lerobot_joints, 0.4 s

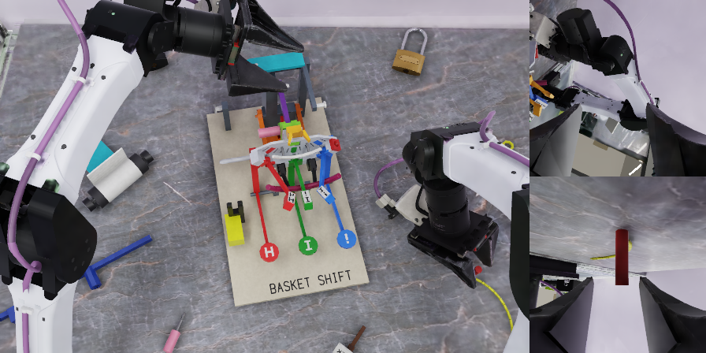R joints 11 114 70 -72 14 -32, 224 -320 51, -37 -31 -88, 71 -70 -6, 43. L joints -19 128 128 -43 61 -66, 435 -14 303, 6 -94 -34, 29 -31 91, 60. Camera 5 6 868, 42 1 -91, 0 -100 -1
{"right_j1.pos": 10.6, "right_j2.pos": 113.8, "right_j3.pos": 70.1, "right_j4.pos": -72.3, "right_j5.pos": 13.6, "right_j6.pos": -32.1, "right_grip.pos": 48, "left_j1.pos": -18.7, "left_j2.pos": 128.4, "left_j3.pos": 128.5, "left_j4.pos": -43.3, "left_j5.pos": 60.7, "left_j6.pos": -65.9, "left_grip.pos": 68}

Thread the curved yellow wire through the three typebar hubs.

{"right_j1.pos": 9.8, "right_j2.pos": 114.6, "right_j3.pos": 69.9, "right_j4.pos": -70.1, "right_j5.pos": 13.6, "right_j6.pos": -32.7, "right_grip.pos": 49, "left_j1.pos": -18.7, "left_j2.pos": 128.4, "left_j3.pos": 128.5, "left_j4.pos": -43.3, "left_j5.pos": 60.7, "left_j6.pos": -65.9, "left_grip.pos": 68}
